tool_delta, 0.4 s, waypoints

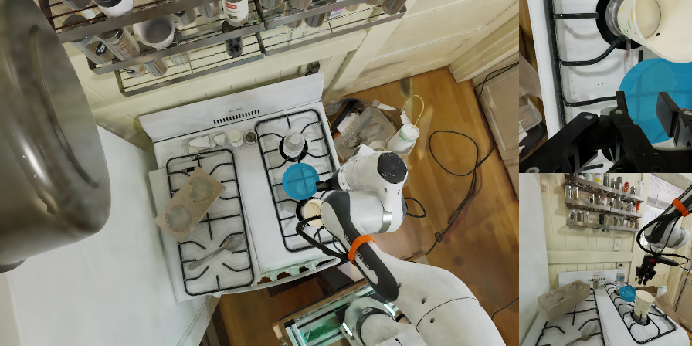R 206 1065 81, -20 98 -5, -96 -21 -21, 31. Camera 1232, 0 99 11, 100 0 0

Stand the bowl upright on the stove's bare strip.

R473488512499498501499
